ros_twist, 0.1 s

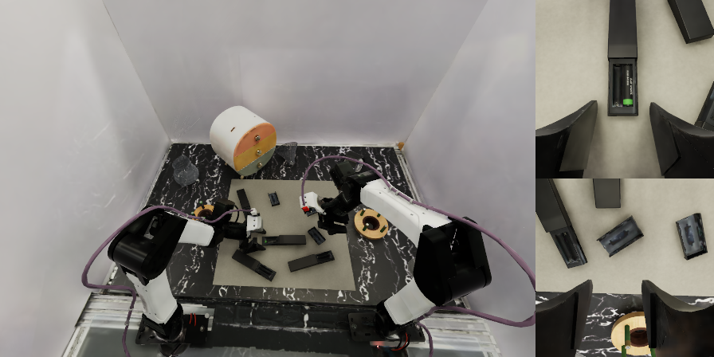R 287 -177 103, 2 42 -91, 100 0 2, 55. L 270 45 22, 1 -91 -41, -100 -1 -1, 56. Camera -81 8 817, 62 2 -78, -1 -100 -3

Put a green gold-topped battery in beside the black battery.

right_twist: {linear: {x: 0.005, y: -0.125, z: 0.023}, angular: {x: -0.59, y: 0.00, z: 0.04}}
right_gripper: {position: 0.054}
left_twist: {linear: {x: -0.014, y: -0.006, z: -0.002}, angular: {x: -0.02, y: 0.03, z: -0.02}}
left_gripper: {position: 0.056}
